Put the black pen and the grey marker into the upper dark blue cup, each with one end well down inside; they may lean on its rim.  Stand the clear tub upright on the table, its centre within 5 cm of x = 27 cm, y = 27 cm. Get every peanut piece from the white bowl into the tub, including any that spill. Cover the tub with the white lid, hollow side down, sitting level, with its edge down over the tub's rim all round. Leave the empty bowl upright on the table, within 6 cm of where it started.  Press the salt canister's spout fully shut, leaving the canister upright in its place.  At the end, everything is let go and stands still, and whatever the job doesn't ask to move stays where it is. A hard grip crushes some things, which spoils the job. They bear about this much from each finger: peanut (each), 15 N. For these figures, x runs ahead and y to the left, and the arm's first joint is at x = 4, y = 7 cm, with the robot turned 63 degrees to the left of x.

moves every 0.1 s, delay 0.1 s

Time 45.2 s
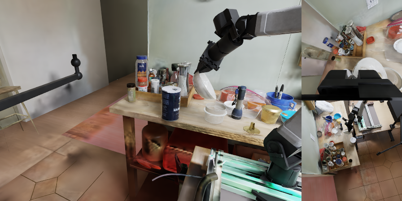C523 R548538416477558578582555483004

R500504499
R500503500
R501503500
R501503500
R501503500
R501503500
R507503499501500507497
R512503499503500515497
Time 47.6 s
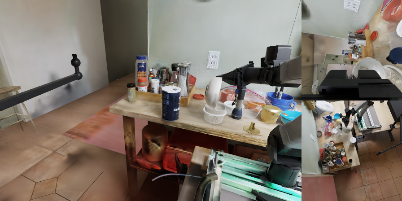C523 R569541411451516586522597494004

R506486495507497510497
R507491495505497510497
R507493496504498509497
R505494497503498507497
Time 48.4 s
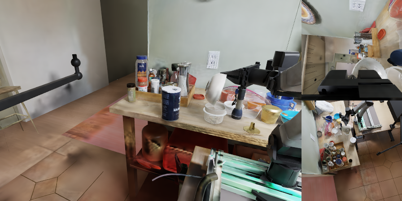C523 R571537410448504585511599502004

R502500499
R502501500
hold
hold
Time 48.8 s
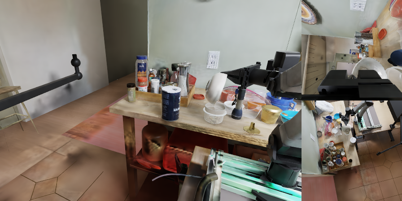C523 R571537410447503585509600502004

hold
hold
hold
hold
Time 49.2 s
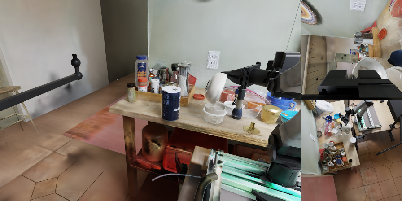C523 R571537410447503585509600502004

R491499502498501492497
R482497504496501484497
R473494507493501475497
R468488511494502468497
R469491513493505462497
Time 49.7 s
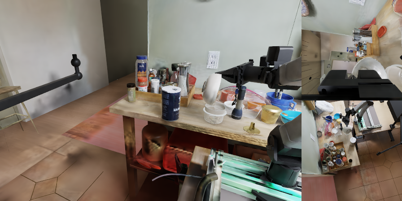C523 R562534411444514582525597500004

R471501511490507459497
R476509508488508456497
R482514508487508453497
R488517505489507450497
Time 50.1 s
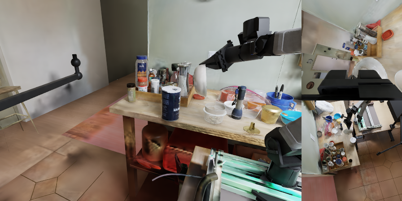C523 R547530415452537580556583496004

R492514501492506447497
R494509498495503447497
R494505496497500447497
R494502495499496448497
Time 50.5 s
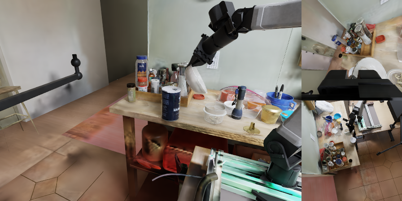C523 R536531416471559576586551493004

R492501493500493448497
R488501491502487450497
R485499490503483451497
R481499490504477454497
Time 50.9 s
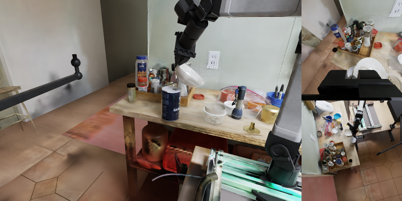C523 R523532416486566573599514507004

R478497491505474455497
R475498494506470459497
R473498497507467461497
R470501502508464466497
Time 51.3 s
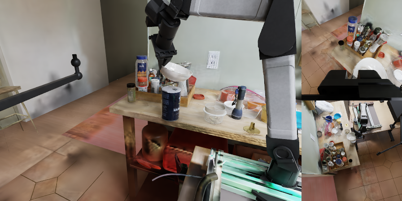C523 R507533415484568572593485535004

R466502508508461470497
R461506513508458477497
R454508516507455483497
R454515516506455488497
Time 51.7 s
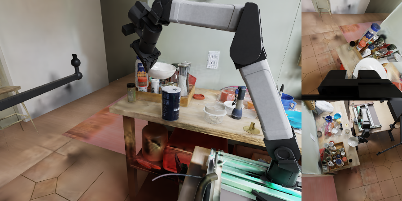C523 R494538419473570566570467563004

R453518517505456493497
R462526516505462495497
R470532516504467496497
R481542512504473497497
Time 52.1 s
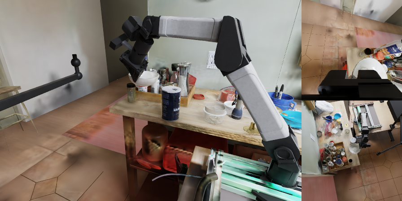C523 R482549423454573551543468585004

R487555507502477495497
R492564504501480494497
R492559505501482496497
R490544508504486499497
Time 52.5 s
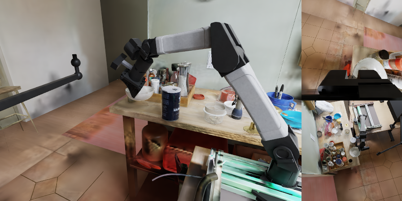C523 R481571423451578538526472592004

R490533509506489501497
R491517509507492501497
R492507509508493501497
R494503507506495500497
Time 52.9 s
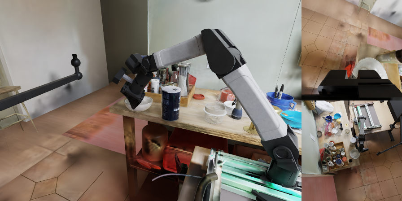C523 R479580424447577536522472593004

R499505505505495498497
R500504504504495497497
R501503504504496497497
R501503503504496497532
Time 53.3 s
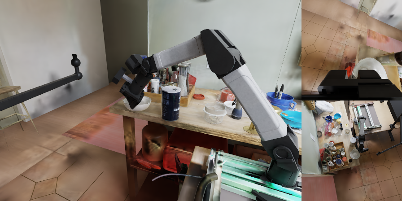C523 R478580424446576536522471593004

R501503503504496497532
R502503502503497497527
R505506499501498496505
R507508497499499495500
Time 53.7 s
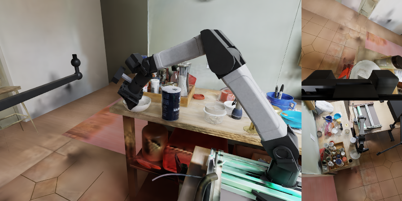C523 R477579426444574538518467593036

R506508496498500496500
R506508496497501496500
R506508496497501497500
R506508496497501497500
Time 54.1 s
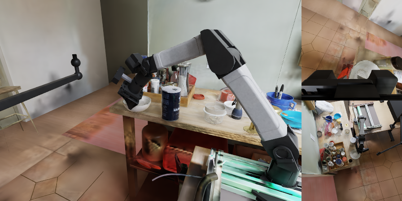C523 R477579426444574537517466593036

R505507496498501497500
R504506497498501498500
R503504498
R501503498
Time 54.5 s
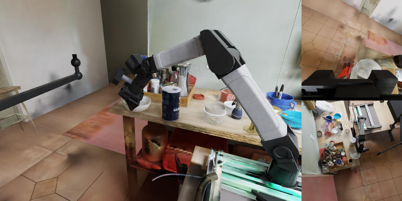C523 R478580426446576536517467593036

hold
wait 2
R506487496
R511473493
R520457495500503501500
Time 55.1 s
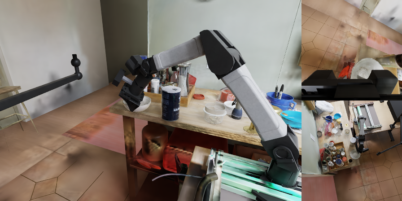C523 R480582424448578535516469594036

R526438500501506502500
R534418515502512505500
R539406528503517506500
R545405536503521507500
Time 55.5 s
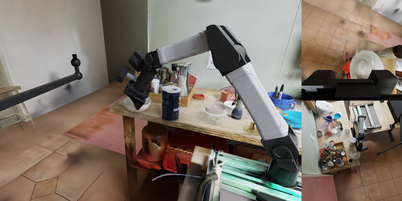C523 R489573426454581535523472593036

R550411534503523506500
R559430524500525504500
R563444516498526503500
R568456512498528503500
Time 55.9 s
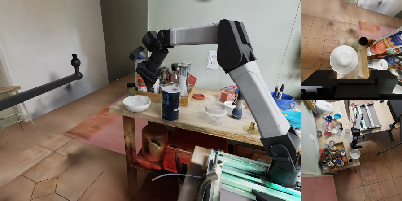C523 R505558438463581546546473585036

R571459512499530504500
R573463512501532505495
R576470509501533505495
R577479507501533504500
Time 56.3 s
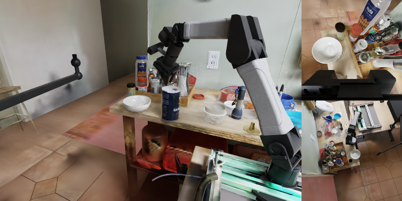C523 R529555443479583551570477567028

R576485507500534504500
R575488506501534504500
R574487506502534504500
R574487503503533503500
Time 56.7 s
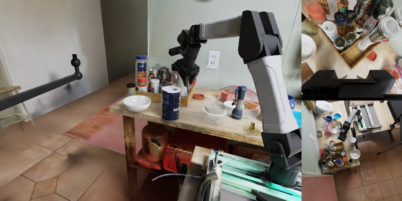C523 R555560444498587549589480540031

R572485502504532503500
R570488495504531503495
R569491491504531503495
R565494485505529502500
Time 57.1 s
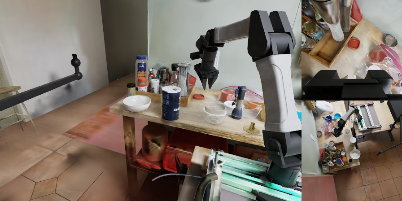C523 R579565442515590541598480509024

R560496485506527502500
R539501493509518501500
R521503505512511501500
R506494514514505501500
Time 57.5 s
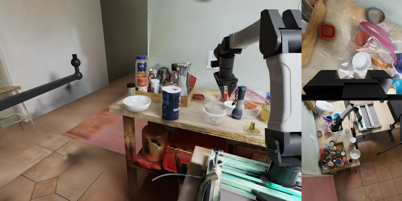C523 R596574432525592530597478487026

R497484519515502501500
R497475522516501501500
R497474520515500501500
R497475516513500501500
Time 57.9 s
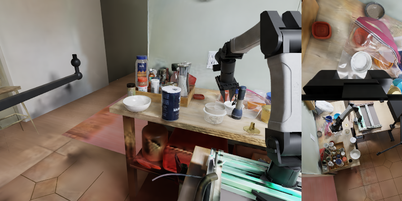C523 R596576434525591532597479485026

R497475514512500501500
R497477512510500501500
R498484508507500501500
R498493505503500500500
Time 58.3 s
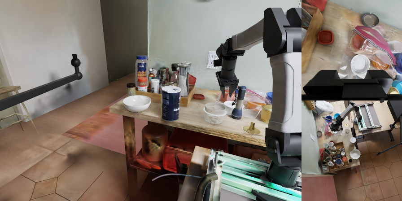C523 R596570436525588541597481482026

R498499502
R498501501
hold
hold
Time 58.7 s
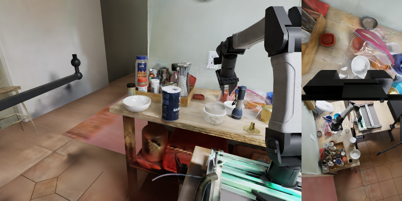C523 R596570437524588542597481482026

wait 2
R503511503500496500500
R505522506500492500500
R506531508499489500500
R505537505498487500500
R506538504497488501500
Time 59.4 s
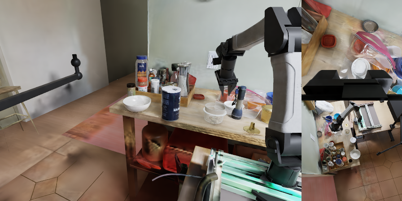C523 R596572440524586546597480487026

R505533502496490501500
R503531501496492502500
R502529500496492502500
R502530498496493502500
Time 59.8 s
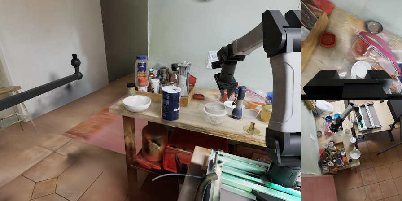C523 R597576442521585548598480493026

R503531497495493502500
R503529495495495502500
R502528495495496502500
R501529494495496502500
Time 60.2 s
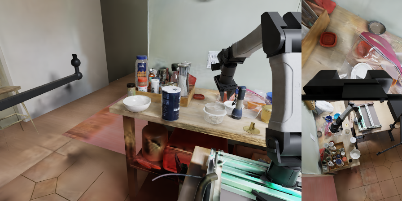C523 R598579443520585548598480496026

R501527494495496502495
R501526493495497502495
R501524492495497502493
R501523492495497502494
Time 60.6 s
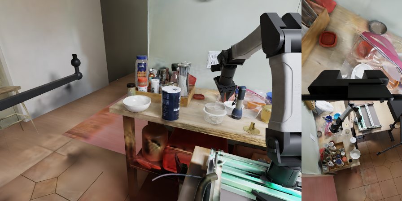C523 R598580443520585549598480496018

R501523492494497502493
R501522492494497502500
R502520493495498501495
R501513494496498501500
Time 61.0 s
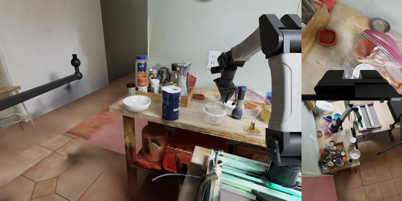C523 R598584442518587546598481498009

R500505498
hold
R500499502
R500499502
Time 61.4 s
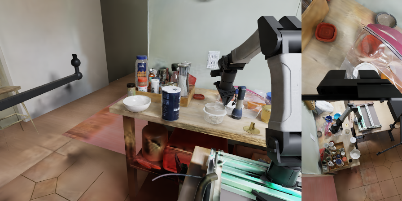C523 R598586441516588545598482500005

R501499502
R501499502
R500499502501501500495
R500499502501500500495
R500499502
hold
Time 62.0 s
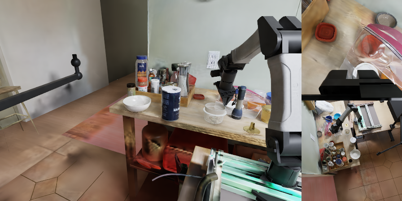C523 R598586441516588545598482500002

hold
R500499501500500500507
R500482500
R500464500
R493450498500499500500
R486442493500497500500
R470443483498493500500
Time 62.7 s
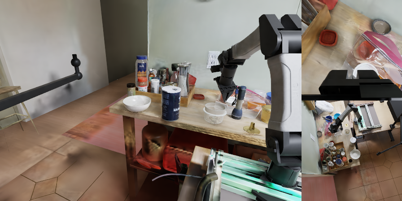C523 R598578444516587547598482500002

R455443474498490499500
R441441472498487499500
R438441471499486500500
R442442470500487500500
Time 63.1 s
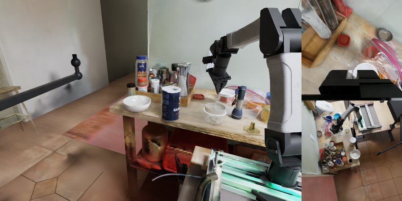C523 R581566442509587548597482515002

R447445467499489500500
R448450463499489499500
R448452461499489499500
R449458457499489499500
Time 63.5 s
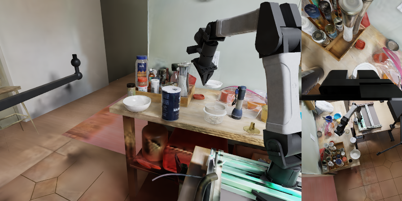C523 R561554437500587549593482531002

R452461455499489498500
R455467453500489498500
R456471451500489498500
R457476447500488498500
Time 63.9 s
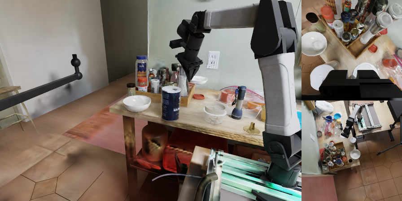C523 R541549427492588547587483547002

R457477446501488499500
R458478446502488500500
R459479447503488500500
R469486455503491500500
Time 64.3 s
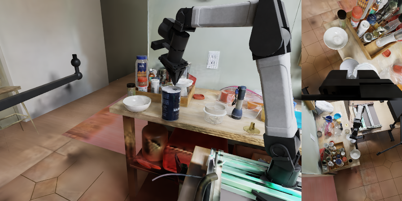C523 R522549412484589543576483563002

R478493463503494500500
R495493478503499500500
R504492489503502500500
R508486497504504501500
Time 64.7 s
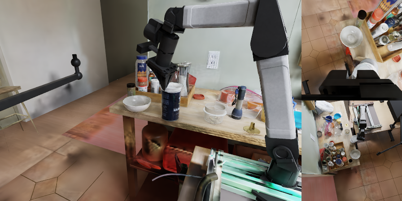C523 R515551403482590540570483570002

R507484499505504502500
R507484498505504502500
R507484498505503502500
R506485498504503502500
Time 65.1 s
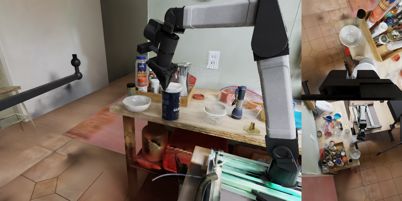C523 R516549403482589542571482568002

R504490499503502501500
R502498499
R501503500
R500504499
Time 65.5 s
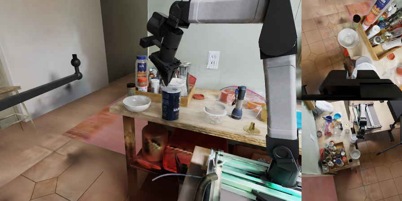C523 R517546403482587546573481566002

R499503499
R499503499
R500503499
R500503499
R499503499
R500503499
R500503499
R499506502
R499508505
R499510507
R498511510
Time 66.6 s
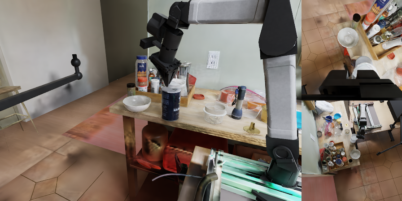C523 R517547403482587545573481566002

R497510509
R497511509
R498514508
R498515508
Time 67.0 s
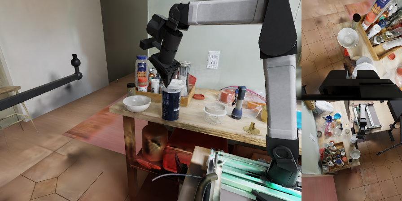C523 R517548404482587546573481565002

R498512507
R497507508
R497506507499499500514
R498506507499499500514
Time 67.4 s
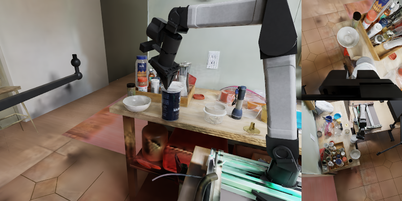C523 R517550404482587546573481565006

R499506506499499500510
R499506506
R498505505
R497504503
